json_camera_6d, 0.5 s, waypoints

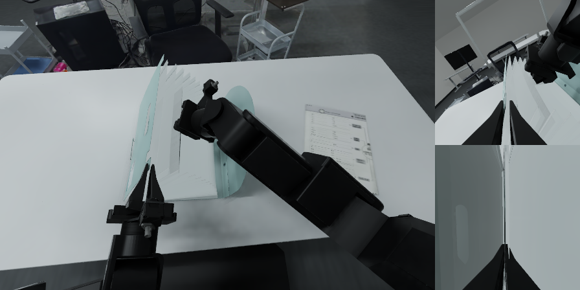R -98 -50 501, -68 2 73, 69 34 64, 1. L -128 48 360, -2 -89 46, 89 20 42, 7. Base. Camera 547, 0 -50 -86
{"right": {"position": [-0.098, -0.050, 0.501], "rotation": [0.233, -0.941, 0.245, 0.691, 0.337, 0.639], "gripper": 0.001}, "left": {"position": [-0.128, 0.048, 0.360], "rotation": [0.465, -0.415, -0.782, 0.885, 0.196, 0.422], "gripper": 0.007}, "base": [0.000, 0.000, 0.000]}

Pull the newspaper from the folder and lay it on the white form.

{"right": {"position": [-0.006, -0.099, 0.436], "rotation": [0.239, -0.937, 0.254, 0.693, 0.348, 0.631], "gripper": 0.000}, "left": {"position": [-0.128, 0.048, 0.360], "rotation": [0.466, -0.414, -0.782, 0.885, 0.196, 0.423], "gripper": 0.003}, "base": [0.000, 0.000, 0.000]}
